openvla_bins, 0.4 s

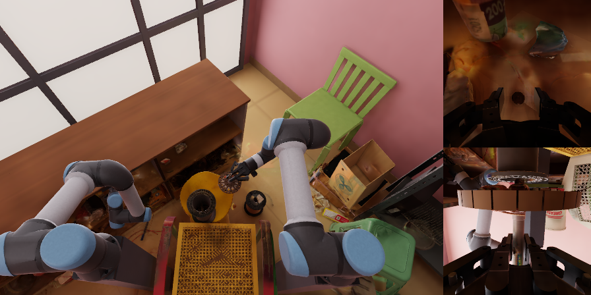R 47 160 1374, -83 48 -29, 56 71 -43, 15. L -672 273 1631, -38 -3 93, 80 -51 31, 40. Camera 1588, 0 -51 -86

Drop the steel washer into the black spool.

128 128 128 128 128 128 0 127 129 133 126 129 127 120
